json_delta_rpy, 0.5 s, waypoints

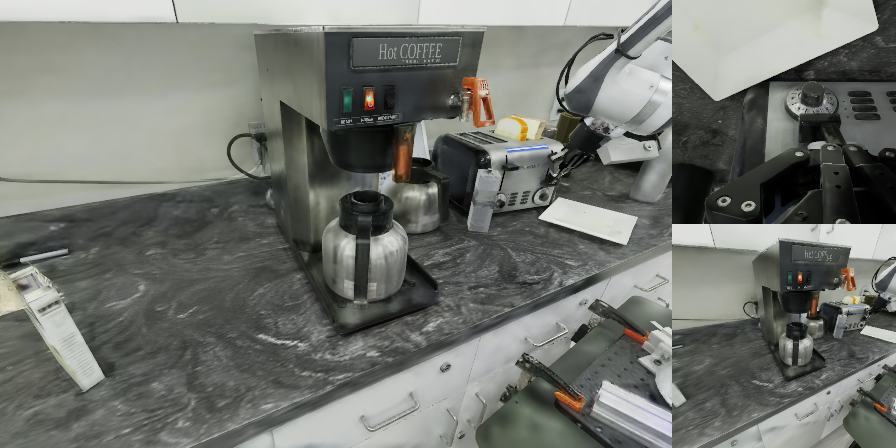R 439 -265 109, 43 -11 -90, 27 96 1, 0. Camera 43 632 424, 75 -45 -48, -52 -86 -2

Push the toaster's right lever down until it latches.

{"arm": {"position": {"x": -4.2, "y": -2.1, "z": -14.2}, "rotation": {"roll": -1.4, "pitch": 1.5, "yaw": -0.5}}}
